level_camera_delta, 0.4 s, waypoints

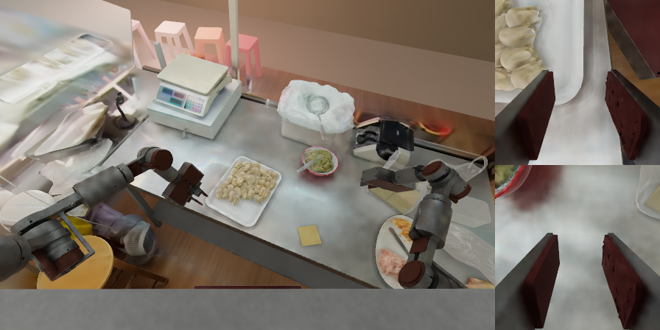R 491 828 508, -17 90 40, 95 25 -17, 27. L -187 865 462, 46 89 -4, -48 21 -85, 33. Base. Camera 960, 0 81 59, 100 0 0

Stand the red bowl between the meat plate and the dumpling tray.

R463506544499553534499 L500500500500499500501
